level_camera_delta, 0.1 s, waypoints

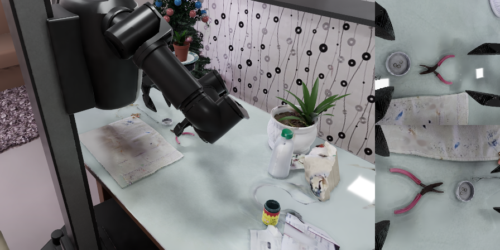R -1 759 1140, -29 86 42, 82 1 57, 92. L -110 738 1308, 44 71 -55, -78 0 -63, 70. Camera 803, 0 53 85, 100 0 0

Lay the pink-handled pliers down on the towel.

R503488499502499500500 L496493505500499500501
